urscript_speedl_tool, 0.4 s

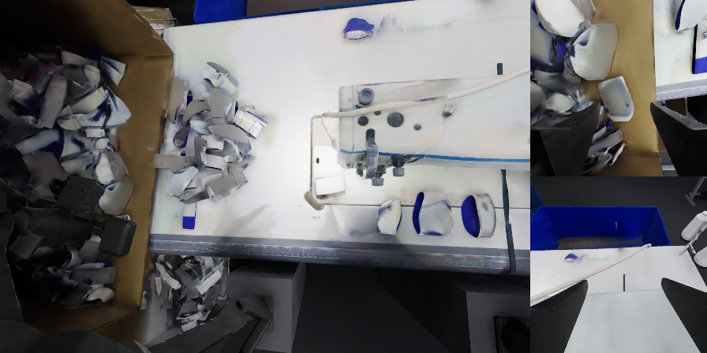R 347 277 158, 1 63 78, 100 2 -3, 86. L -414 490 -10, -10 99 0, 97 10 -23, 58. Camera 588, -18 97 16, 98 18 0

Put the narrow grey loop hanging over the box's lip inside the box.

speedl(in_tool([0.000, 0.000, 0.000, 0.00, 0.00, 0.00]), a=5) # right
rq_move(0) # right
speedl(in_tool([0.200, 0.038, -0.009, -0.11, 0.09, 1.63]), a=5) # left
rq_move(119) # left
